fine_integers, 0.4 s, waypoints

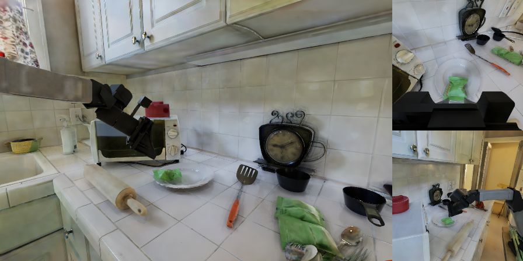R 514 -100 106, 49 -64 -59, -79 -61 1, 39. Camera 7 -393 280, 95 26 -17, 27 -96 -1
51388,-9986,10628,22394,-10901,11306,3870

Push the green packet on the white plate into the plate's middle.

52118,-11334,7463,22395,-10905,11273,1614
